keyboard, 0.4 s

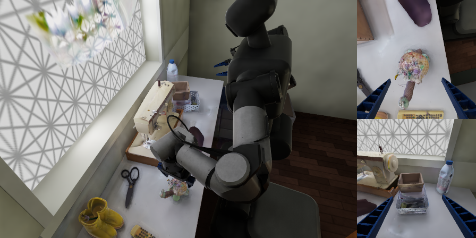R 249 638 1205, -96 27 0, -1 -1 100, 101. L -3 778 490, 9 98 15, 87 0 -49, 101. Camera 901, 0 66 75, 100 0 0

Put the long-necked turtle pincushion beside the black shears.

L> a1 f20 w3 q1
